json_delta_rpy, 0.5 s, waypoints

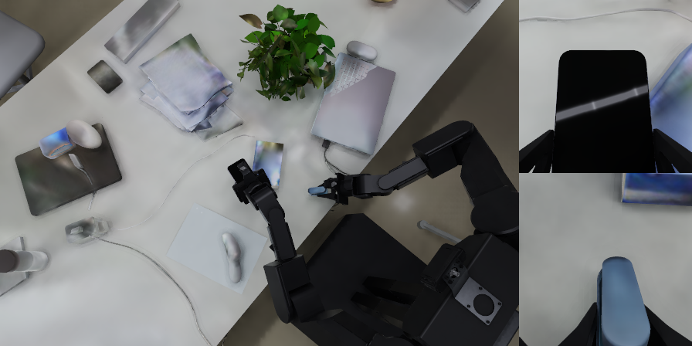R 365 -101 49, 58 47 -67, 64 -77 0, 28. L 583 49 100, 62 -17 -77, -28 -96 -1, 70. Camera 369 223 1244, 16 -19 -97, -75 -66 0

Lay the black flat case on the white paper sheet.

{"right": {"position": {"x": 27.0, "y": 6.0, "z": 21.9}, "rotation": {"roll": 0.1, "pitch": 0.1, "yaw": 0.0}, "grip": 0.12}, "left": {"position": {"x": 1.8, "y": 84.2, "z": -1.5}, "rotation": {"roll": -0.3, "pitch": 0.4, "yaw": -6.7}, "grip": 0.55}}
